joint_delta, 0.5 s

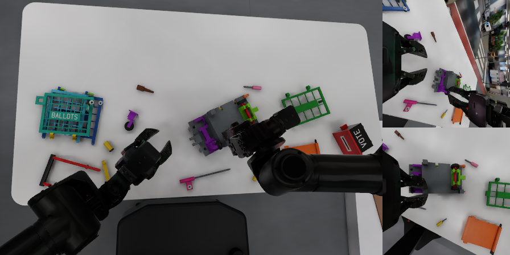R joints -67 -28 97 -111 -160 -61 -74, 380 -63 54, 4 -4 -100, -90 -44 -2, 16. L joints -19 68 -57 -122 50 20 10, 395 136 61, 57 -52 -64, -70 -71 -5, 40. Camera 300 194 843, 15 -18 -97, -3 -98 18

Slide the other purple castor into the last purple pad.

R500500500500500500500484 L603520544575496345511499
